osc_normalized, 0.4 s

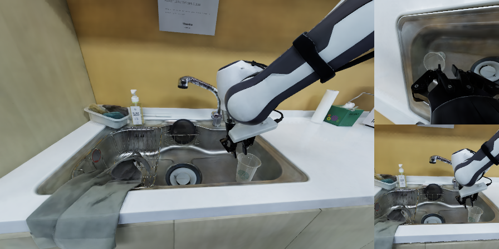R 583 74 -1, -2 -33 -94, -2 94 -33, 40. Camera 222 356 316, 89 -13 -44, -12 -99 5

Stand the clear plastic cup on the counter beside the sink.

[0.004, 0.003, -0.039, 0.000, 0.000, 0.000, 0.08]
